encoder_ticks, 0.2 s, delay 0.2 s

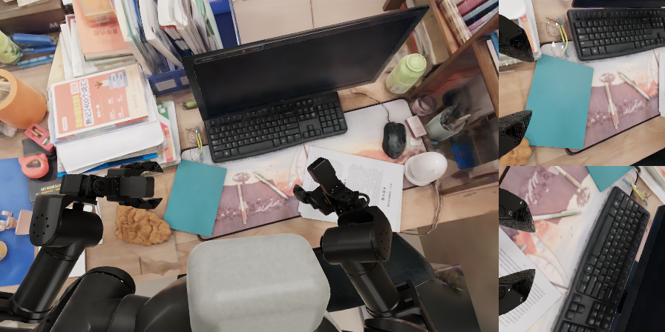R joints 0 -27 27 -142 23 87 48, 356 -122 109, 39 37 -84, 73 -68 4, 51. L joints 38 40 23 -144 -23 27 -80, 272 271 153, 21 -41 -89, -98 -13 -17, 66. Camera 154 7 1118, 21 3 -98, 16 -99 0
2049,1735,2358,427,2311,3041,2599,51,2476,2503,2307,412,1788,2360,1140,66

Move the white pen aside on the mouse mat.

1864,1821,2619,641,2475,3062,2750,30,2273,2650,1988,479,1716,2243,1152,49
